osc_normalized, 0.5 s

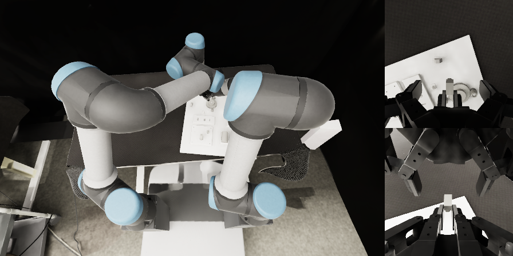R 558 -55 121, 36 67 -65, 88 -47 0, 11. L 576 -24 136, 0 -1 -100, 88 -48 1, 85. Camera -96 3 949, 47 0 -88, -4 -100 -2

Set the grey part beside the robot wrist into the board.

[0.000, 0.000, 0.000, 0.000, 0.000, 0.000, 1.00, 0.002, 0.002, -0.003, 0.000, 0.000, 0.000, -1.00]
